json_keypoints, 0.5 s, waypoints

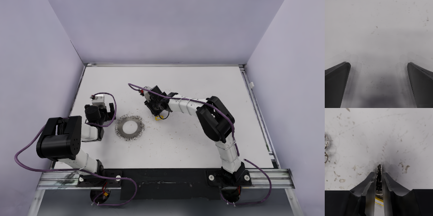R 365 60 26, 39 43 -81, 74 -67 -1, 7. L 364 345 36, 90 12 -43, 11 -99 -5, 85. Camera -112 9 851, 52 0 -86, -1 -100 0
{"right": {"points": [318.8, 8.0, 124.0, 355.1, 69.3, 26.5, 375.2, 50.9, 26.2]}, "left": {"points": [256.6, 330.6, 86.8, 370.0, 292.9, 33.1, 358.3, 397.5, 38.3]}}

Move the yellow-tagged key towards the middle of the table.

{"right": {"points": [327.4, 29.8, 119.4, 372.8, 91.6, 26.5, 387.2, 77.7, 26.5]}, "left": {"points": [256.6, 330.6, 86.9, 370.1, 292.9, 33.2, 358.3, 397.5, 38.4]}}
